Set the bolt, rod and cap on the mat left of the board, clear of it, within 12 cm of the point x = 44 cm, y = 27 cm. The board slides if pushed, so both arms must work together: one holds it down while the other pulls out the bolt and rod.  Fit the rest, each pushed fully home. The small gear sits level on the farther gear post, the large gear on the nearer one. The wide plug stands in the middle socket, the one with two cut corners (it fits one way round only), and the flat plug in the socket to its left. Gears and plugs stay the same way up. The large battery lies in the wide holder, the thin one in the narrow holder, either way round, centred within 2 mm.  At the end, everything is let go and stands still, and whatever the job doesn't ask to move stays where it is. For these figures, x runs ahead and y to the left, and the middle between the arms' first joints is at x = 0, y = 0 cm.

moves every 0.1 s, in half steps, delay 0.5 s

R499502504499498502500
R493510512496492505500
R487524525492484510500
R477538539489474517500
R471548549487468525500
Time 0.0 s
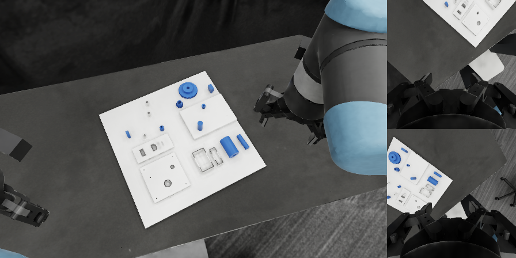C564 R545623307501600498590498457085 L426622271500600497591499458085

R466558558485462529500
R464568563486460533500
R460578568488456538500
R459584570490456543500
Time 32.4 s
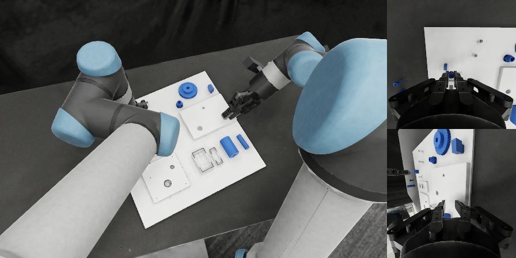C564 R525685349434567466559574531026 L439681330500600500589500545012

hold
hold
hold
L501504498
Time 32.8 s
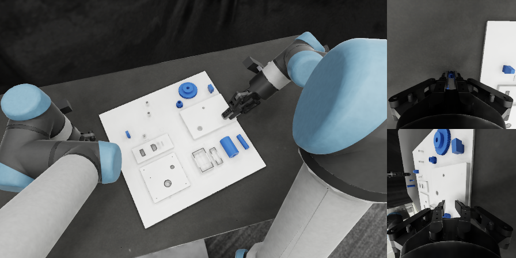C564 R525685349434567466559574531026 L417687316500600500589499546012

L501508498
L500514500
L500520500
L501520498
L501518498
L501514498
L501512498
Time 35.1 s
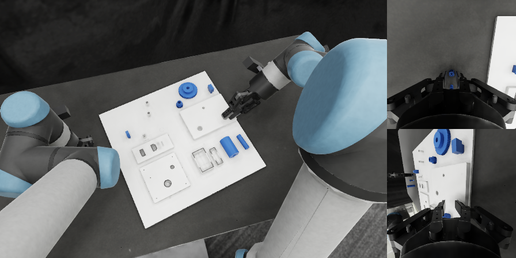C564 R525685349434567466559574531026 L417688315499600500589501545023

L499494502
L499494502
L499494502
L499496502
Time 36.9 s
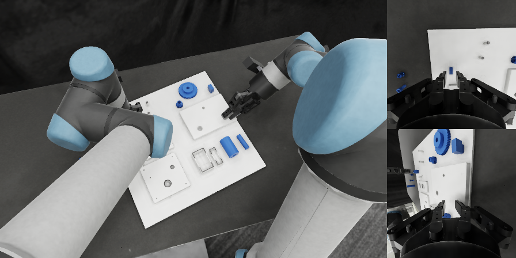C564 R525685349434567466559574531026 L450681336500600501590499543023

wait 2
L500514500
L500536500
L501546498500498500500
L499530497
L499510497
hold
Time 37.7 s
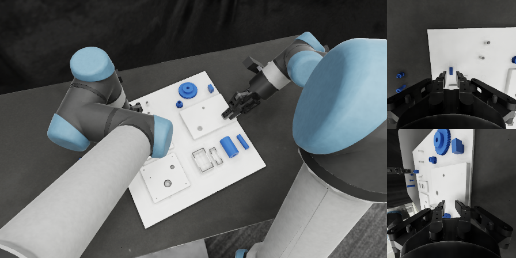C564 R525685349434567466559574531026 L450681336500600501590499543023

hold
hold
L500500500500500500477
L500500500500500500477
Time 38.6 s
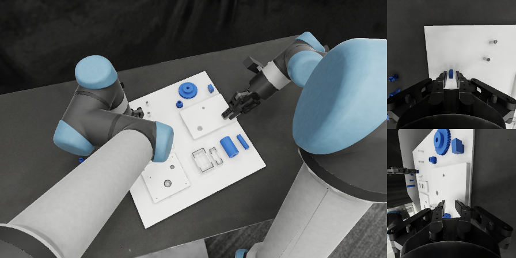C564 R525685349434567466559574531026 L450687336500600501590499544008

L500478500
L500470500
L501476503
L501488503
L500492504
L500494504
L501494503
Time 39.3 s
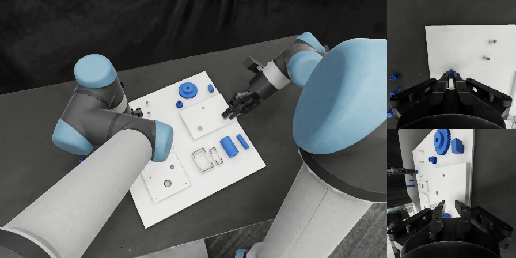C564 R525685349434567466559574531026 L449685335500600500590500544009

L501494503
L501494503
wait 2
L527498472
L574496414500496500491
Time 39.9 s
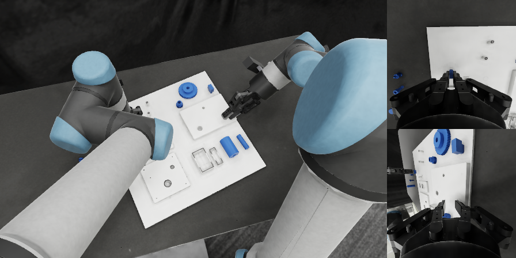C564 R525685349434567466559574531026 L449683336500600501590500544009

L589496392
L556496429
L514500480
hold
hold
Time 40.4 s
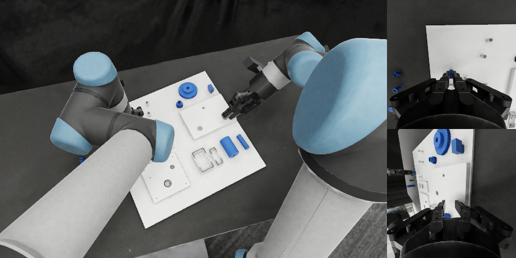C564 R525685349434567466559574531026 L455683330500600501590500544009

hold
L501504498
L499510497
L499514497
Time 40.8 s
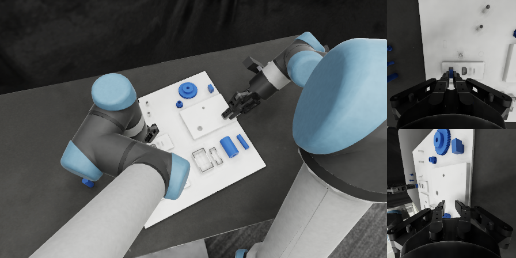C564 R525685349434567466559574531026 L462682321500600501589499545009

L499512497
L499506497
L499504497
L499504497
L499504497
L499504497
hold
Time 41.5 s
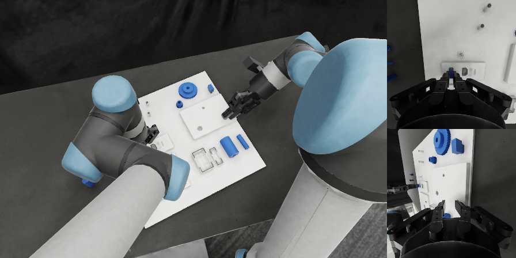C564 R525685349434567466559574531026 L462684321500600501589499545009

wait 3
L500502500
L500504500
hold
L500504500
L500504500
L500504500
L500504500
L500506500
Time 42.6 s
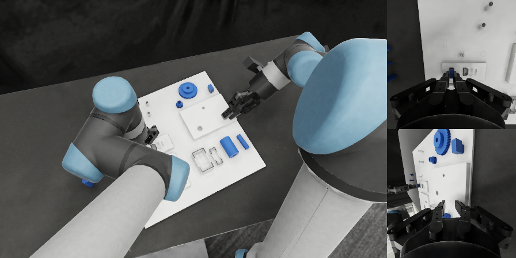C564 R525685349434567466559574531026 L461685321500600501589500545009

L500506500
hold
hold
hold
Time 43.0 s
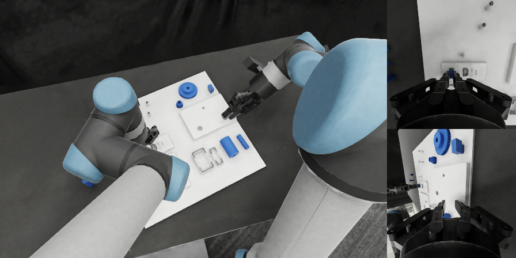C564 R525685349434567466559574531026 L461685321500600501589499545009

hold
hold
hold
L500504500
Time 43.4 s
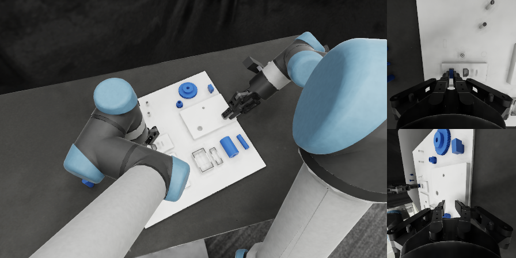C564 R525685349434567466559574531026 L461686321500600501589500545009

L500508500
L500508500
L500506500
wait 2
L500500500500500500514
L500500500500500500512
L500500500500500500512
hold
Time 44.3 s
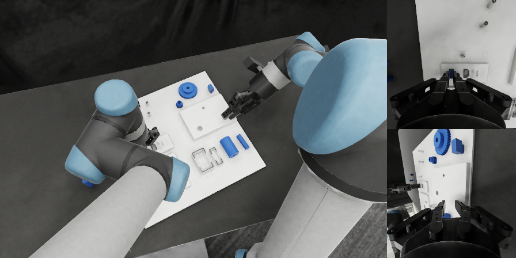C564 R525685349434567466559574531026 L461687321500600501589500545009

L500488500500500500540
L500476500500500500540
L502466501500500500540
L501464503502500501540
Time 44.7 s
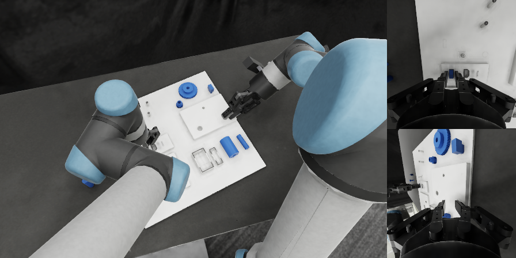C564 R525685349434567466559574531026 L461687321500600501589500545021

L502462505503500499537
L502472505503500499525
L502484505501500498512
L501492503
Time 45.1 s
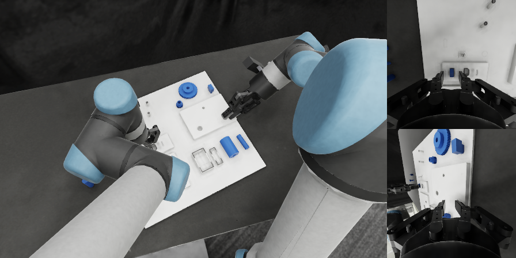C564 R525685349434567466559574531026 L461685321500600500589500545047

L502492505
L502492505
L503494503
L502496501
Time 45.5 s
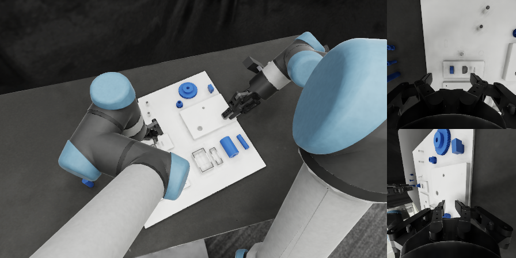C564 R525685349434567466559574531026 L461681321500600500589500545085

hold
hold
hold
hold
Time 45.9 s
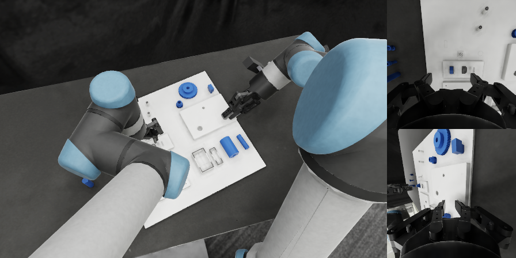C564 R525685349434567466559574531026 L461680321500600500589500545085

L496494499500502500500
L489480494500508500500
L477458487500514500500
L465438479500522500500
L454420468500530500500
L448408457500536500500
L439398446500540500500
L434392435497542501500
L432390424497544501500
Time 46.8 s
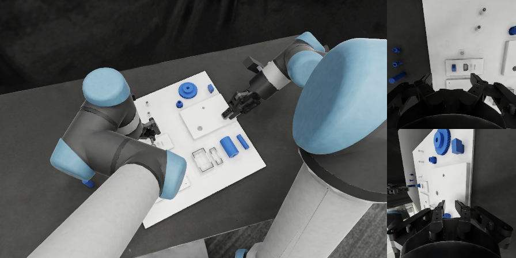C564 R525685349434567466559574531026 L458674319500600500592500538085

L433392416498546499500
L434398407501546498500
L436406402498544499500
L443416400498542499500
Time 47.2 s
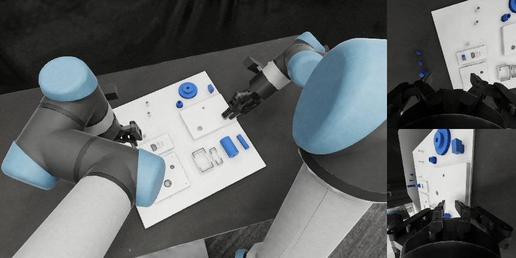C564 R525685349434567466559574531026 L448656309500600500599500514085

L450430405498538499500
L457442414501534498500
L466454426500528500500
L476466442500522500500
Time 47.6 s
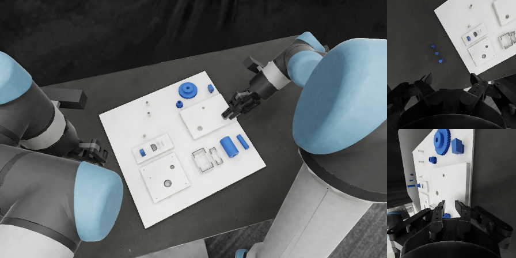C564 R525685349434567466559574531026 L436637292500600498599499485085

L485480465500512500500
L493492485
L497498497
hold
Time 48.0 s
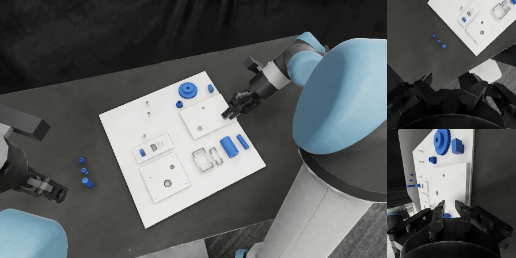C564 R525685349434567466559574531026 L428625276500600498593499463085

hold
hold
R500488500
R500476500
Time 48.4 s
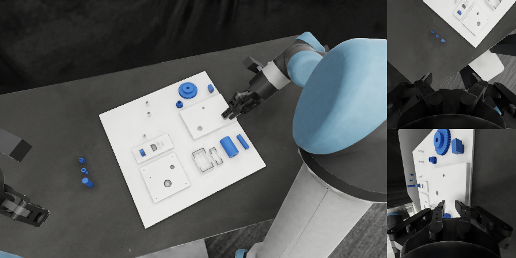C564 R525685349434567466559574531026 L426622271500600498591499458085

R499466502
R501464503
R500464504
R501474503
R500486504
R501494503
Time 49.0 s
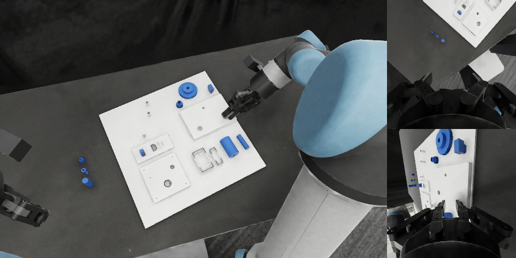C564 R525682348434566466559575531026 L426622271500600498591499458085

R501496503
R499496502
R499496502
hold
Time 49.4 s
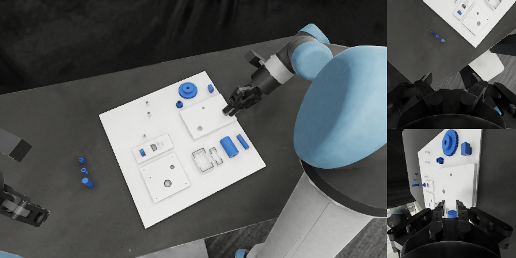C564 R525678349434566466559575531026 L426622271500600498591499458085

R500500494502498494500
R503506475507494481500
R507514453513488464500
R517516438523484449500
R526512435529486438500
R537504441538492433500
